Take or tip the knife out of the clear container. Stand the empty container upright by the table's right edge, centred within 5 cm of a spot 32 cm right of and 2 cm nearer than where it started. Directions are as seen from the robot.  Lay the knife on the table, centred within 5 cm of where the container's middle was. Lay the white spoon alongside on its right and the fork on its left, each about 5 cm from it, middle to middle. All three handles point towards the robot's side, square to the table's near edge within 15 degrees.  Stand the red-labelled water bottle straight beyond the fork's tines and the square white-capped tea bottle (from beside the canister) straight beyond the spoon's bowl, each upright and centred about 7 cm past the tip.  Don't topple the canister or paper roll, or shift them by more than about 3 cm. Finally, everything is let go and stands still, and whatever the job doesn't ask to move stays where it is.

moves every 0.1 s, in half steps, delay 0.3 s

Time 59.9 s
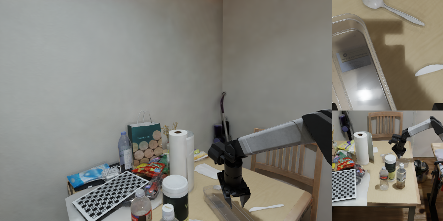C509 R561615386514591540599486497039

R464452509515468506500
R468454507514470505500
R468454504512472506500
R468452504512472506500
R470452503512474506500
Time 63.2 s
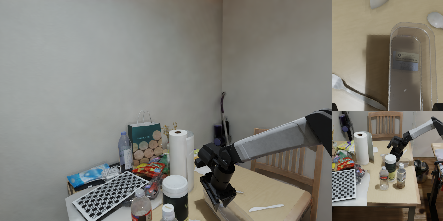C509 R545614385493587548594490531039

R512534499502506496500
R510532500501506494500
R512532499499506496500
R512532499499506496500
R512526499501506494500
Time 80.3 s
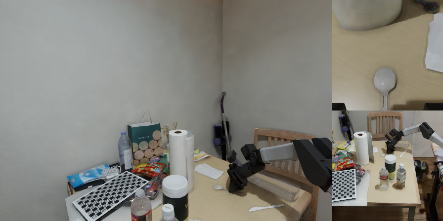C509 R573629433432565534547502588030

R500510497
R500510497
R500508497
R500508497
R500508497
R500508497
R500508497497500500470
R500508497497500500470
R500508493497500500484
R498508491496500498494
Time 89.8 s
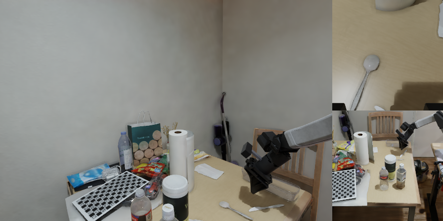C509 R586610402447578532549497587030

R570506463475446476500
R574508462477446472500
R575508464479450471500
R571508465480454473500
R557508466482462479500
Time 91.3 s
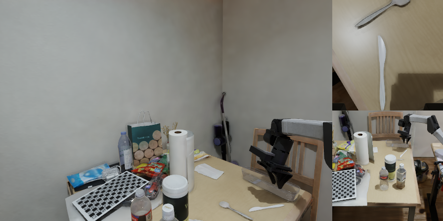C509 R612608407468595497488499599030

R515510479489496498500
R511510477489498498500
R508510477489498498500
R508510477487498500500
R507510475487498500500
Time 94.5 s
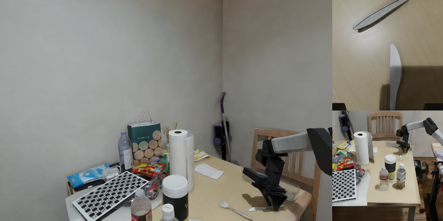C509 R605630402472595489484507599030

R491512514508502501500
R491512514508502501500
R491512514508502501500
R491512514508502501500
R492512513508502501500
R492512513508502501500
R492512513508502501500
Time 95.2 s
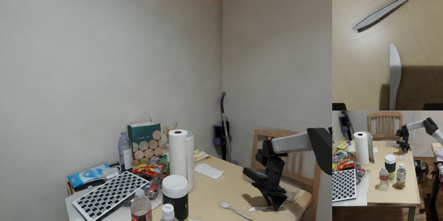C509 R605630402472595489485507599030

R492512513508502501500
R492512513508502501500
R492512513508500501500
R492512513508500501500
R492512513508500501500
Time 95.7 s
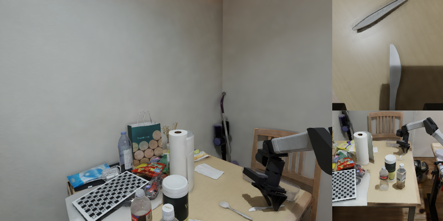C509 R605630402472595489485506599030

R492512513508500501470
R492512513508500501470
R494510502503500500484
R495510494500502500493
R495510494500502500493
R494510495498502501493
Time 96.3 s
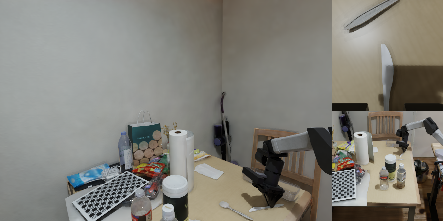C509 R605630404471596493485503599008

R496482491
R495452486493502500493
R486422488496510501493
R477394492498518501493
R453400497504534502493
R432408498508544501493
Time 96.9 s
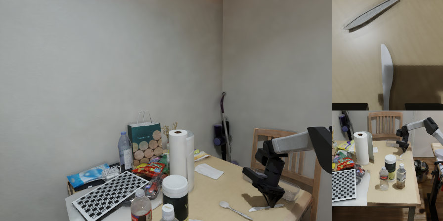C509 R605629403471596493486503599008

R421420494511552502493
R418436491511556502493
R423450497511560502493
R428454506513562500493
R428452511516562501493
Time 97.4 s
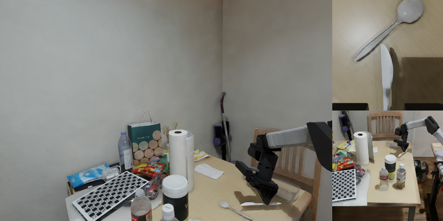C509 R595622398472596494505508600008

R427448509517562500493
R424444509518562501493
R423444510518562501493
R423446510518562504493
R423448507518562504493
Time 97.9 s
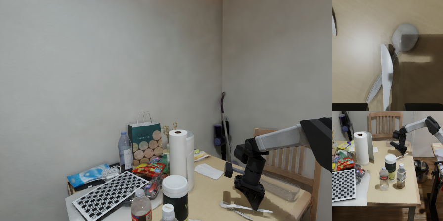C509 R581623392475597501538509592008

R425450506516560505493
R423452507516560505493
R431466511516552505493
R444480514516542505493
R460486520516532505493
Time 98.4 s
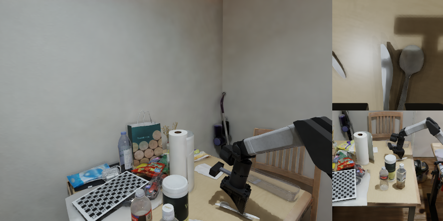C509 R566623388480598510566505575008

R477498519514520505493
R489504518511512504493
R493506518510506503493
R490498517508504504493
R490500517508504504493
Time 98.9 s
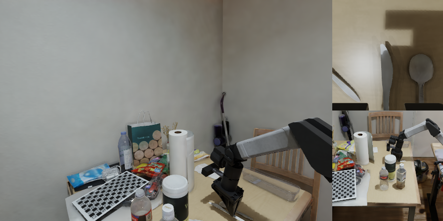C509 R558624387483597518579502561008

R492504516507502502493
R494506512
R494510509
R496514508
R496514508
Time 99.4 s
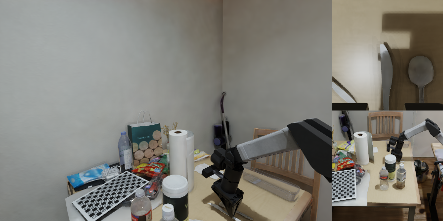C509 R558626388483596520580502560008

R494510509
R494504509
R494500509
R494500509
R494498509
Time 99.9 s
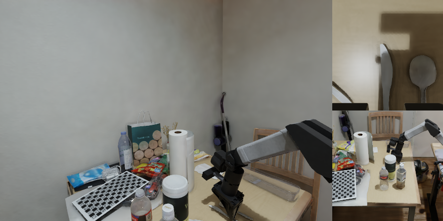C509 R558628388483596520580502560008

R494498509
R494498509
R495498506
R496498505
R496496505
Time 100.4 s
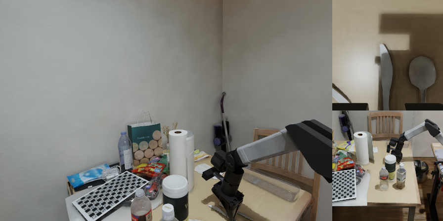C509 R558628388483596521580501560008

R496496505
R496496505
R496494505
R496494505
R496496505
R498496504
R498496504
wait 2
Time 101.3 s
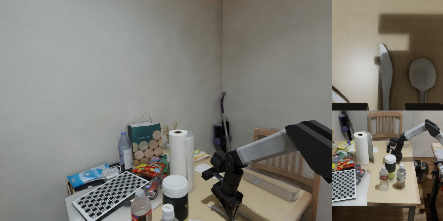C509 R557629389483596521580501560008

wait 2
R502502496
R502502496497500500523
R503502498497500500523
R502502496497500500520
R502500496
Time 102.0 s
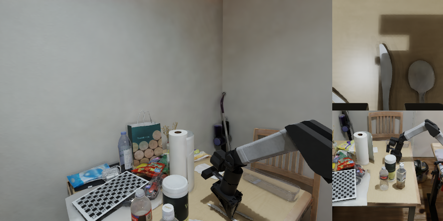C509 R557628389482596522580501560009

R502500496
R502500496
R506470491
R509442486
R509414481501494502500
R506386481508488507500
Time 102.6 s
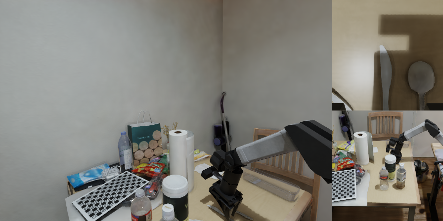C509 R557628390482596522580501560031

R495388486518476514500
R483404488525464521500
R477438482523456525500
R469466488525452527500
R459474495525450531500
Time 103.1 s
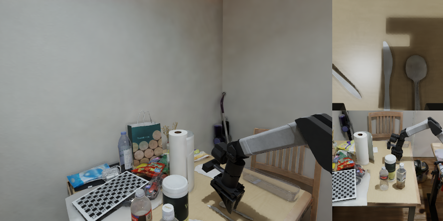C509 R558619388482596522579501562031

R456466501529448536500
R453454507533448541500
R451444511534448542500
R454442512532450543500
R461446511530454540500
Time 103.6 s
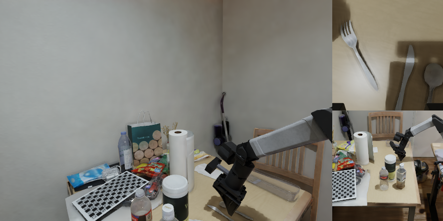C509 R555617383463590522559505580031

R472452509525464534500
R474454505521466532500
R474454502521466532500
R478454501519468529500
R482458499517472527500
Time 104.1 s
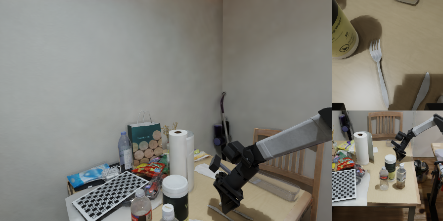C509 R548614383442579518537507592031

R483460498516474525500
R487464500515480521500
R493470498514486515500
R497474500511490512500
R502476499510492510500
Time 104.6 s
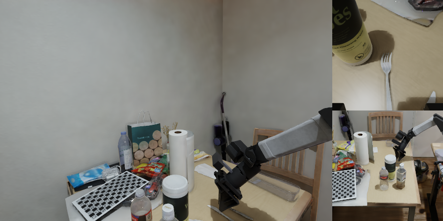C509 R544611383430570512523507597031

R503476500509494508500
R503478500510496507500
R504478502509498506500
R500478503509498506500
R495480506506498505500
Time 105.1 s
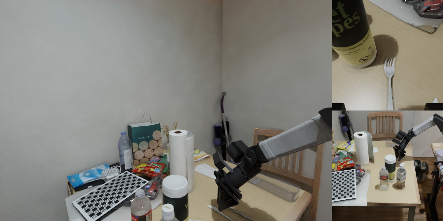C509 R544611382427568510519506598031

R498490504
hold
R502504499
R502504499
R502504499
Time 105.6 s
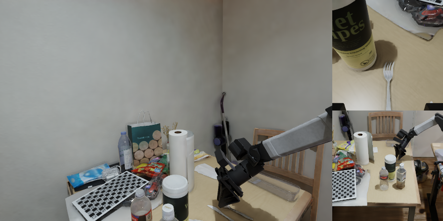C509 R543607383425565511517502599031

R502504499
hold
R502504499
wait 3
R478518511502502499500
R455534523503506500500
R458534524504506502500
R445552526
R437558526504502499500
R439556528
R448558524
R463554520504504499500
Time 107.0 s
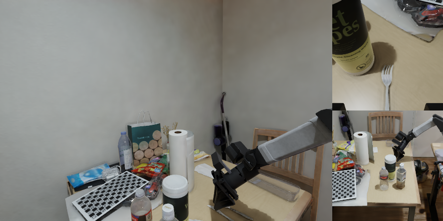C509 R539612384424564512518502598031

R471550521504504499500
R477538519
R482536516503502498500
R482532513
R483530510
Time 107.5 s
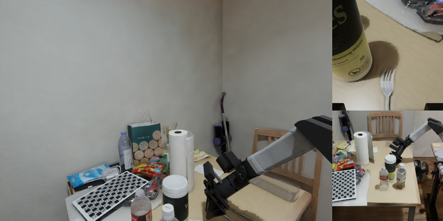C509 R533622385424564511517502599031

R484532509502502499500
R486536508
R486536505
R490538503
R490536500498502497500
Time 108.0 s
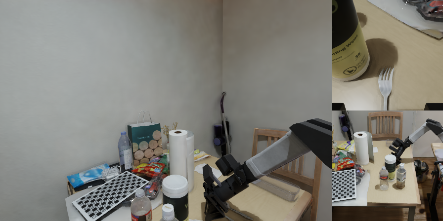C509 R532624386424564512517502599031

R490536500
R492536499
R492532499
R490528500
R490526500
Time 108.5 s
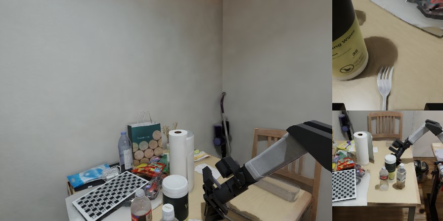C509 R532627386424564512517502599031

R490526500
R490526500
R492522499
R494512502
R495508504
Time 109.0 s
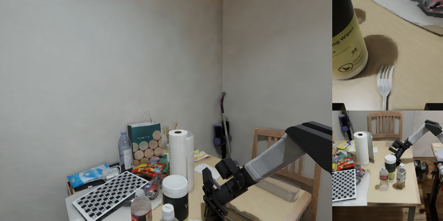C509 R532628386424564511517502599031

R497508500
R500508497
R501508494
R501508494
R502508496
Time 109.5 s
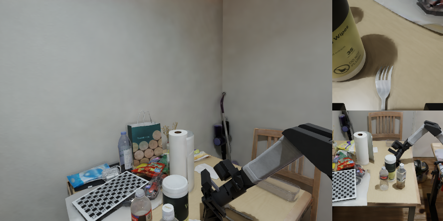C509 R531629387424564512518502598030

R502506496
R501508494
R502506496
R502508496
R502506496498500497469
R502506496498500497470
R503508490496498498484
R506508488496498498495
R507506490496500498495
R507506490496500498495
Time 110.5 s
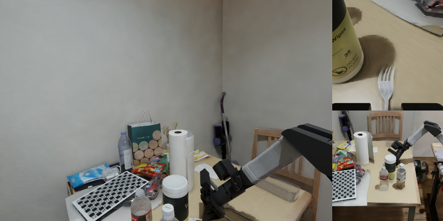C509 R530629388425564513518500598005

R509482486492500496495
R513458480491502494495
R514426489492510496495
R516394495496518498495
R520390507501534502495
R524390522510546507495
R528406521514552509495
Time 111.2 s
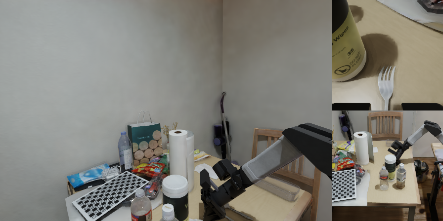C509 R531629386426567512519504598005

R527422527517556510495
R525426534518556511495
R521420539522556513495
R519414543526556515495
R518412544527556517495
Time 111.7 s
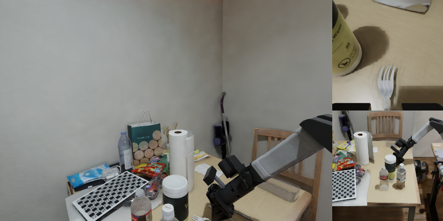C509 R539625381436573525543507590005

R512416543527552517495
R509422543527546517495
R501424542527534517495
R497428540525524517495
R491428539523516518495
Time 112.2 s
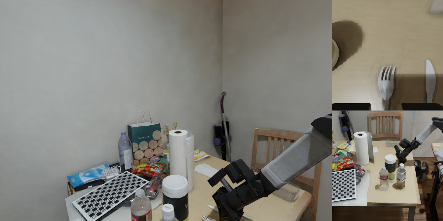C509 R545626380449574543568504573005

R489430536523510518495
R488436531522508516495
R490442527521506515495
R487442527521506515495
R486440528519504516495
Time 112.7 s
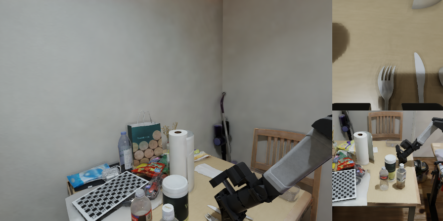C509 R548627380455574550576502565005

R485436531519504516495
R484436532519504516495
R484436532519504516495
R485436531519504516495
R487440530518502514495
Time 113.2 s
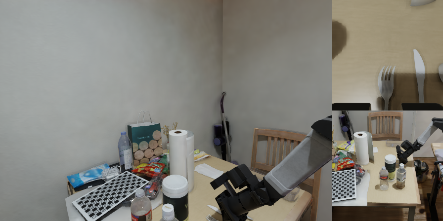C509 R548628379456573551577502564005

R491448524516502511495
R493466518510500507495
R499488506
R503504498
R504508495
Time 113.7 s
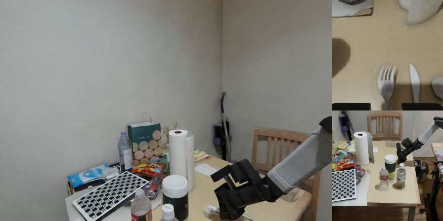C509 R546621383452566557577501564005

R504510495
R504508495
R504508495
R504508495
R504508495
R504508495
R504508495
R504508495
R502516499
R500524503500500500495
R500534503
R500542500
R500540503
R498532504
R494524509
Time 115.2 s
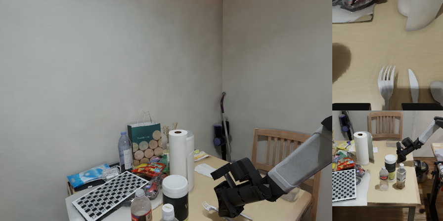C509 R545620383451565558577501564005

R492516513505500504495
R493520510504500502495
R496524508501500502495
R496524508
R496520508
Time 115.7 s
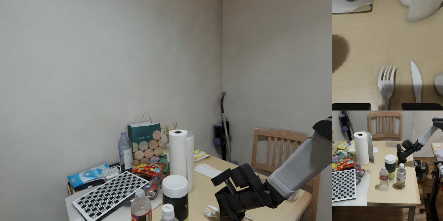C509 R546625382452566557577501564005

R494514509
R494510509
R494510509
R496508508
R496504505
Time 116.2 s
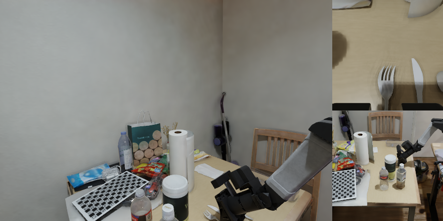C509 R546627382452567557577501564005

R498500504
hold
hold
hold
hold
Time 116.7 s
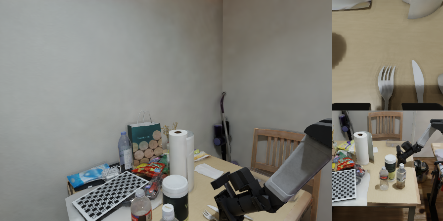C509 R546628383451566558577501564005

hold
R500502497499500498535
R500500497499500498535
R500500497499500498529
R500500497499500498507
hold
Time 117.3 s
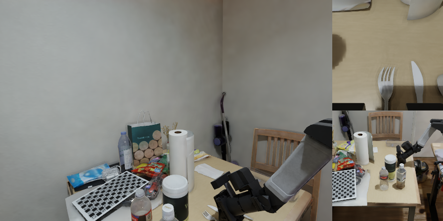C509 R546628383451565558577501564022

hold
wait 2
R511482484494500495500
R519462471490500493500
R517420465492500496500
R506376468501498502500
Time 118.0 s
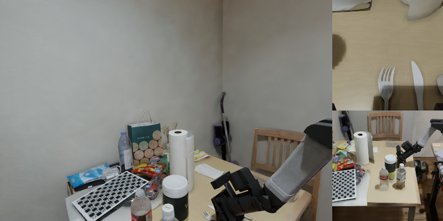C509 R546628383452566558577501564040

R479360455510490507500
R458374437513484510500
R444402407508478507500
R444420394504478505500
R451422394502480506500
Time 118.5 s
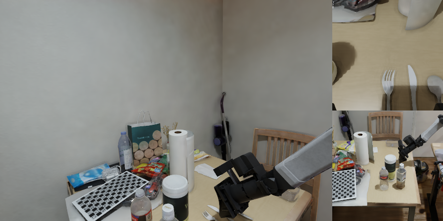C509 R546612379450565558576501565040

R455416402503482508500
R455410406506484508500
R455410409506484508500
R453406410506484508500
R451400414507484510500
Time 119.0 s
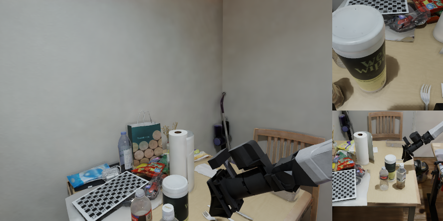C509 R532595360436558550562501578040

R448390424510486513500
R449382431510486517500
R458392447510490517500
R465404456508492517500
R482430476507498512500
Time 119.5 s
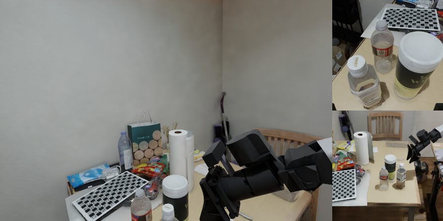C509 R520581341426554540549501587040

R496448491504502509500
R503458500503504508500
R504458502503506508500
R504458502503504508500
R504458502503504508500
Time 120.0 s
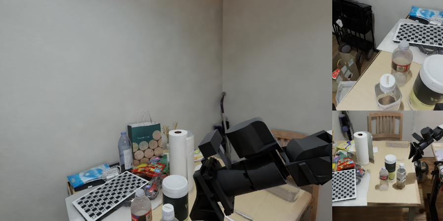C509 R514573334421549537542501591040

R501460502503504508500
R498468501503502508500
R498486501
hold
R499508498
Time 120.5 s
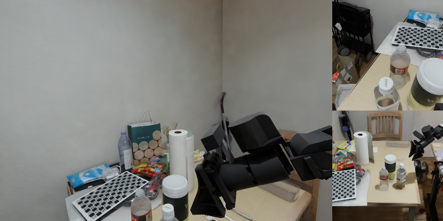C509 R514568334420546539544501590040

R499508498
R499508498
R499508498
R499508498
R499508498
R499508498
R500508500
R500508500
R477512509500500500520
R455516521502500503520
R437526529502500503510
R428518534503500508500
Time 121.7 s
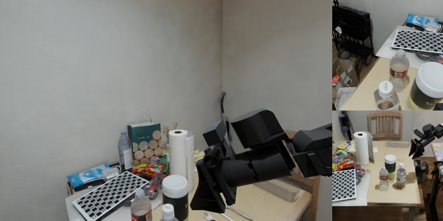C509 R514567334420545539544501590045

R431504534506502511500
R435492530508502514500
R449480525508502514500
R455484523508500514500
R459486523507502512500
